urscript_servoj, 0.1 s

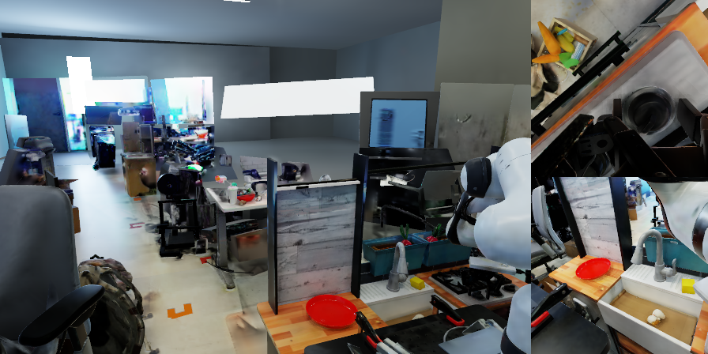R joints -36 69 -8 -76 12 144 -10, 511 -475 27, -1 0 -100, 62 78 0, 55. Camera -349 609 747, 94 -27 -23, -27 -96 0
servoj([-0.6298, 1.1976, -0.1448, -1.3318, 0.2166, 2.5115, -0.1762])
rq_move(94)

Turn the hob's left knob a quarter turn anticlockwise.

servoj([-0.6280, 1.1887, -0.1452, -1.3398, 0.2170, 2.5106, -0.1763])
rq_move(214)
